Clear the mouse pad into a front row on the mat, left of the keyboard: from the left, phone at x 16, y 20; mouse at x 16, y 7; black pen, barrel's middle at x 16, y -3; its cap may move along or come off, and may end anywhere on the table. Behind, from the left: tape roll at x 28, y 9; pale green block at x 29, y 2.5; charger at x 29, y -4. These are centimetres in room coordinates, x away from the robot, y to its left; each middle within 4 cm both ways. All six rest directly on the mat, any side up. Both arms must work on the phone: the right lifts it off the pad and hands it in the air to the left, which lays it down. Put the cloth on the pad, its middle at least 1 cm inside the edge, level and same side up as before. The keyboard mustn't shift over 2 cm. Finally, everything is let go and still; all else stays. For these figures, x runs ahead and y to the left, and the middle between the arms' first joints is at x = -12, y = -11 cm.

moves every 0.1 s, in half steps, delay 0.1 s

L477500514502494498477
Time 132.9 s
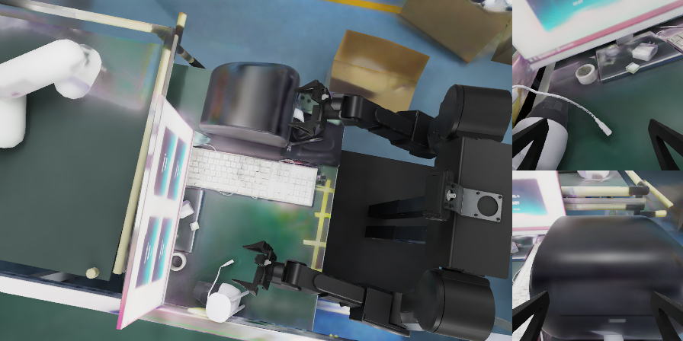C581 R528763335409539517519502598099e639785325 L490788224408535516528531591100e602783182

L452502527504488494476
L432500547508488495486
L430502553510488495500
L437512541507486492500
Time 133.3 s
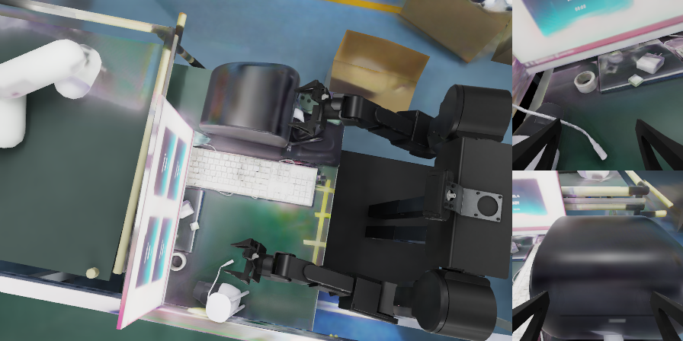C581 R528763335409539517519502598099e639785325 L481787229408536511522526594074e594785190

L437516541507486490500
L434512545507488492500
L432510545507488492500
L460512529503494492500
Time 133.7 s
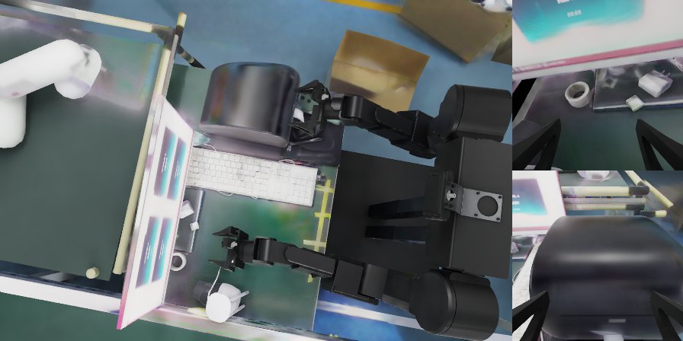C581 R528763335409539517519502598099e639785325 L469788236408540504512520597075e583785203

L456514519505488490500
L443514508509478489500
L441512516511482489500e431476533
L446500494513480491500e435476515
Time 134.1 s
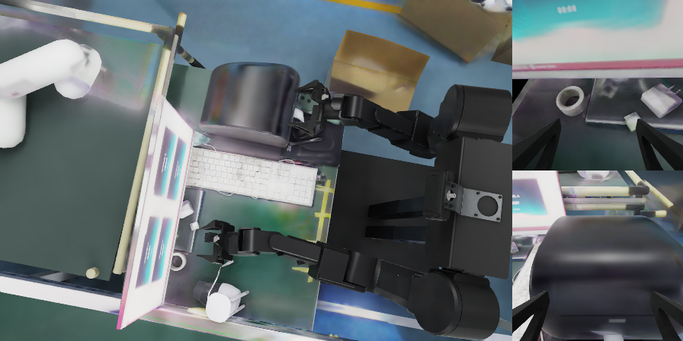C581 R528763335409539517519502598099e639785325 L459789240411545496502514599075e573783212

L455514461513476487500
L461524429513472485500
L469518434511476487500
L478510444511480491500
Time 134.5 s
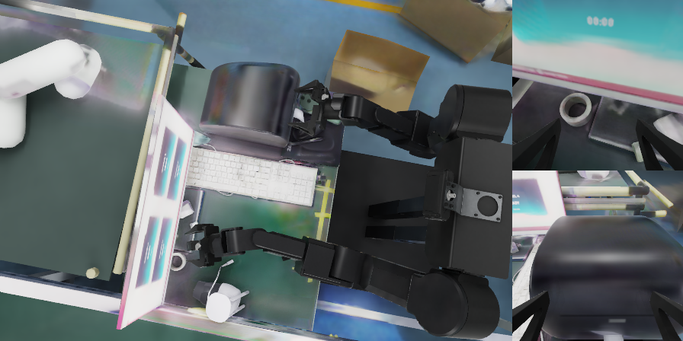C581 R528763335409539517519502598099e639785325 L451790234415552486487505599075e563779215

L487510465507488492500e477488480
L490518475502494494500e482490477
L487524481498498498500
L487526483
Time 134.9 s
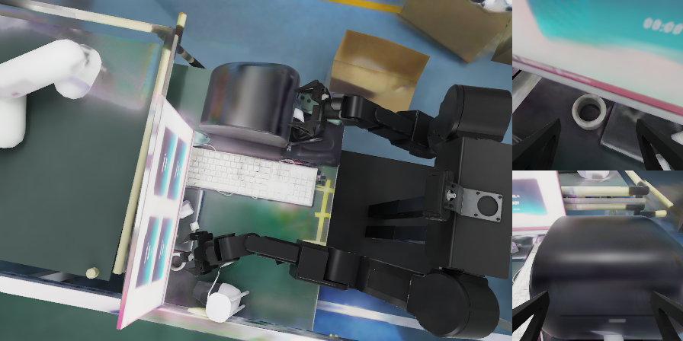C581 R528763335409539517519502598099e639785325 L449792228419555483480501598075e560777213

L489524485500496496500
L491520485
L491516485e487492483
L493516487502498498500e487492481
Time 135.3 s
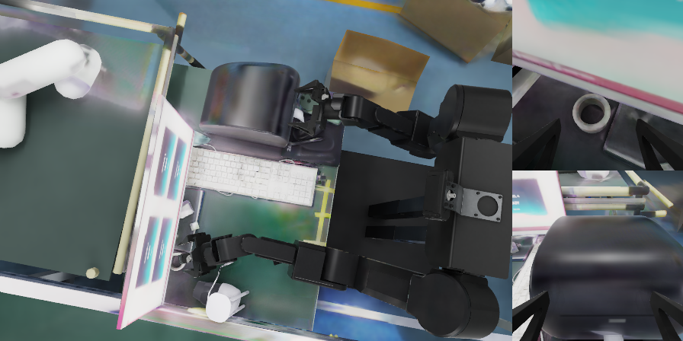C581 R528763335409539517519502598099e639785325 L447796227419556482478500598075e558777213

L489514481498498498500
L491512485
L493506491
L497502492
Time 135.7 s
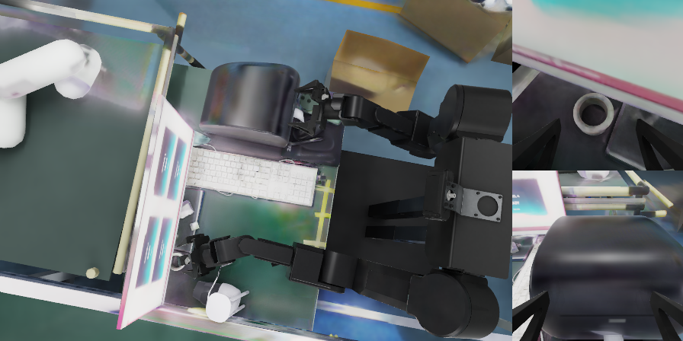C581 R528763335409539517519502598099e639785325 L446798226420557481477500597075e557776211

L497502492
L497500492
L497500492
L497500492
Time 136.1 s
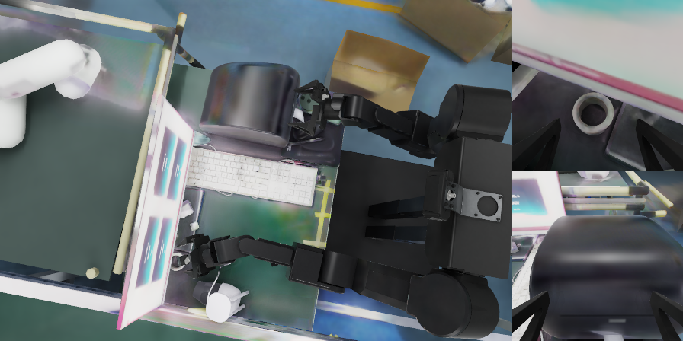C581 R528763335409539517519502598099e639785325 L446798226420557481477500597075e557776211

L498502494
hold
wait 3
L490516495
L482530493
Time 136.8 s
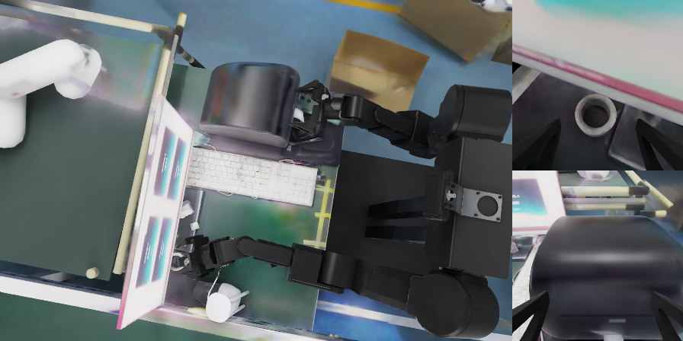C581 R528763335409539517519502598099e639785325 L446798225420557481477500597075e556775211

L483538491
L486534493
L490528495
L492522497
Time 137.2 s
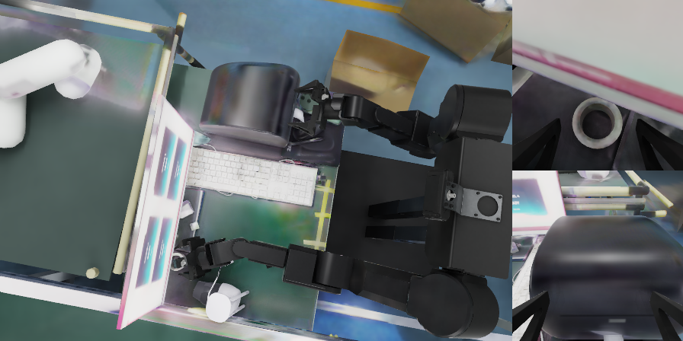C581 R528763335409539517519502598099e639785325 L442804224420557481476500597075e554774211

L492516497
L492514497
L492514495
L492514495
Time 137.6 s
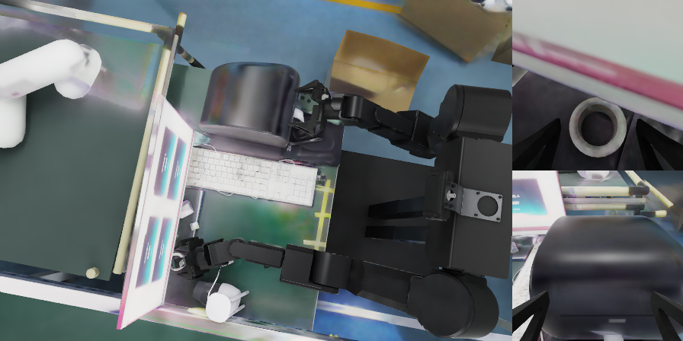C581 R528763335409539517519502598099e639785325 L441807223420557481476500597075e552773211

L494512498e489492489
L498506500e493494489
hold
L500496502
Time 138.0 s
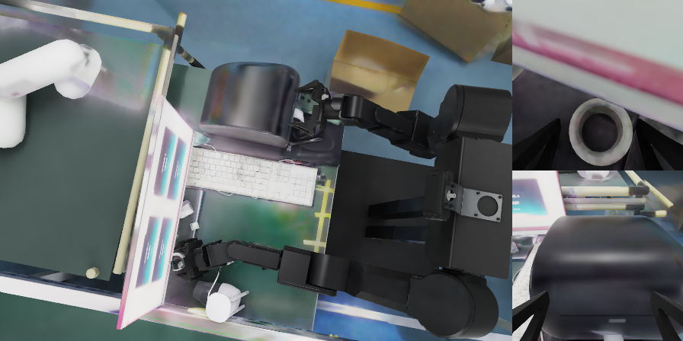C581 R528763335409539517519502598099e639785325 L440809222421558481476499597075e550772210

L500496506
L500496506
L500496504
L500498504
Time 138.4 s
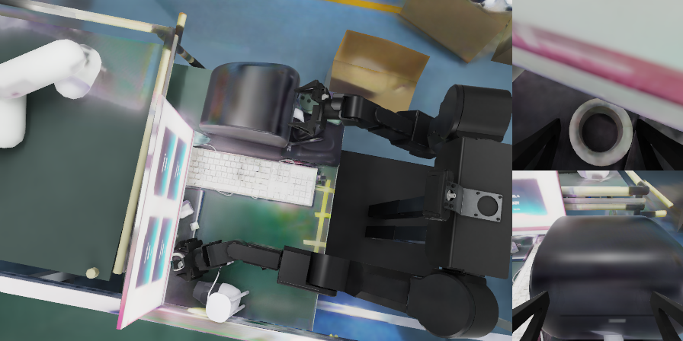C581 R528763335409539517519502598099e639785325 L440809222421558481476500597075e550772210

hold
hold
L500498502500500500460
L500500502500500500460
L500500500500500500460
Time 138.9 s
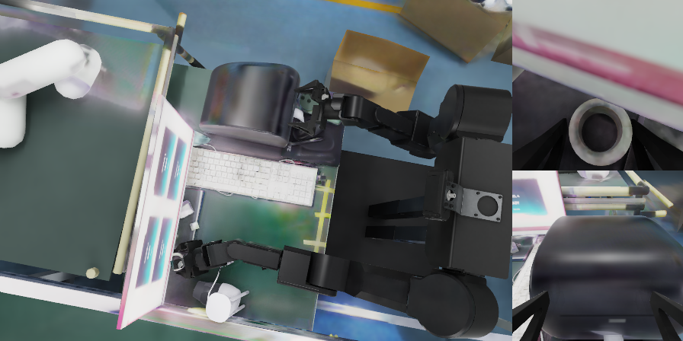C581 R528763335409539517519502598099e639785325 L440809222421558481476500597058e550772210

L500500500500500500460
L500500500500500500460
L500500500500500500460
L507490509
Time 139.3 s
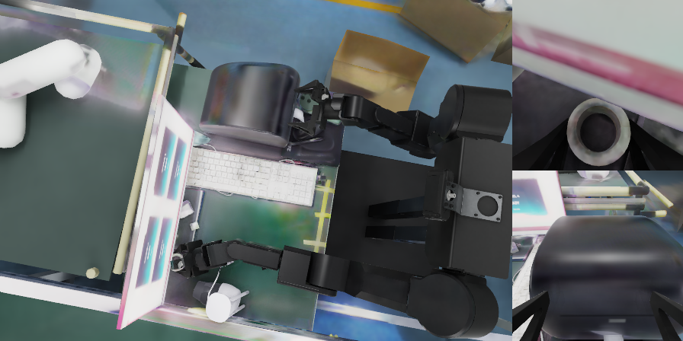C581 R528763335409539517519502598099e639785325 L440809222421558481476500597055e550772210

L515480519
L518466527
L525468536
L520484532
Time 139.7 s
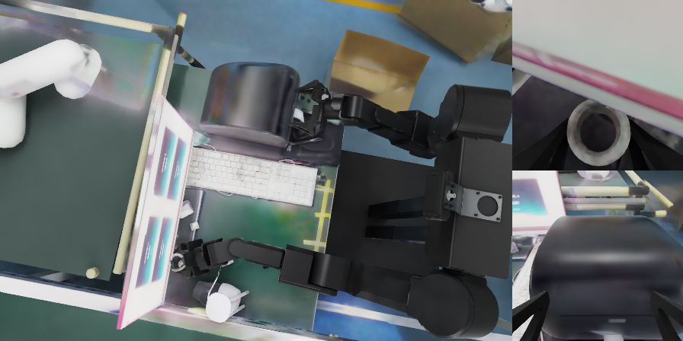C581 R528763335409539517519502598099e639785325 L442805223421558479475501597055e551772210

L511494519
L504502502
L504504500
L506504500
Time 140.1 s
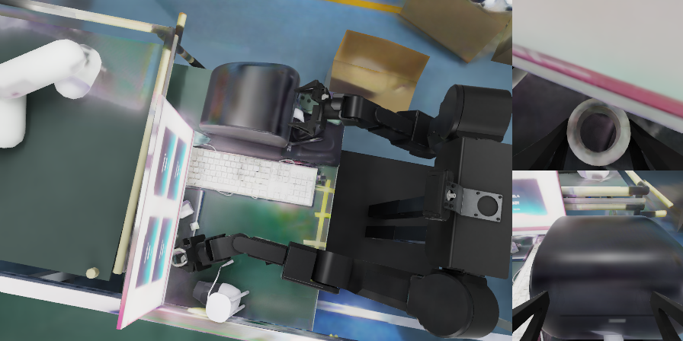C581 R528763335409539517519502598099e639785325 L443803227420557480476500597055e553773211

L506504500
L504504500
L504504500
hold
hold
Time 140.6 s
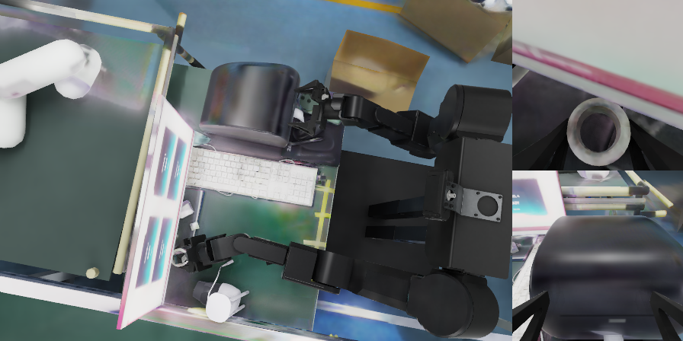C581 R528763335409539517519502598099e639785325 L443803226420557480476500597055e553774211

hold
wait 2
L521490520500506500490
L543482537500512500490
L540484535500512502490
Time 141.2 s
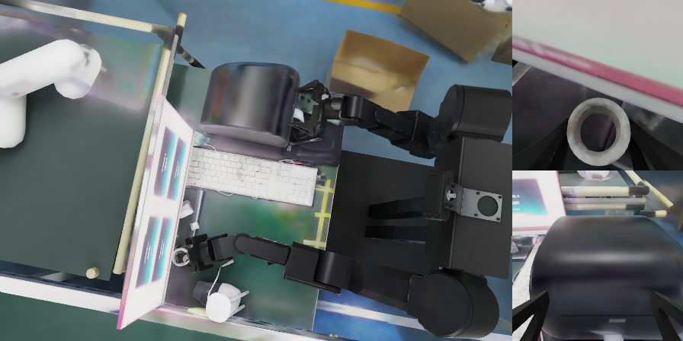C581 R528763335409539517519502598099e639785325 L446803228421558481478501597055e555775211

L542482535500514504490
L548474534500514502490
L559468536500516504490
L544480523500512504490e530512474
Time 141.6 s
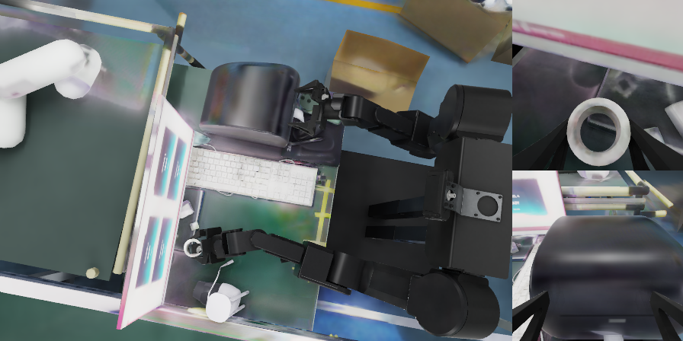C581 R528763335409539517519502598099e639785325 L456800235420558489486500599055e563779210

L547484514500512504490e533512464
L556484506500516502490
L570482497500516502490
L554494500500512500490
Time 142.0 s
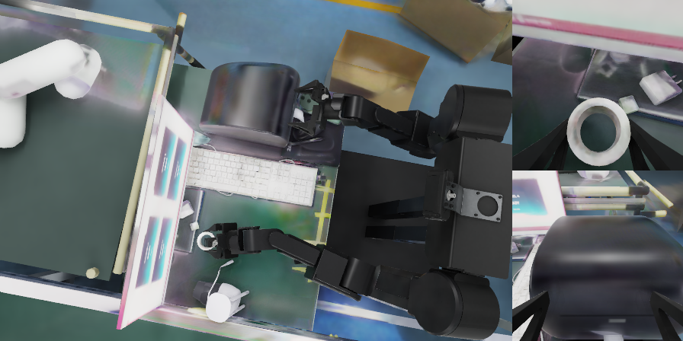C581 R528763335409539517519502598099e639785325 L467797239418558497496500600055e572782205

L550494496500510502490
L555492486500512502490
L572496477500514502490
L558506478500510500490
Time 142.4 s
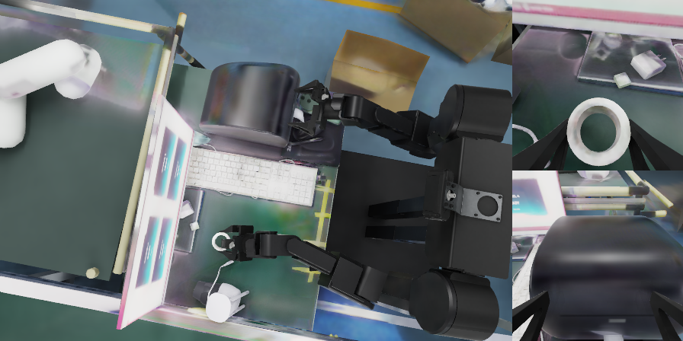C581 R528763335409539517519502598099e639785325 L478796238418557503503500600055e581785199

L552502480500510500490
L554498478500510502490
L565498467500510502490
L554510474500508498490
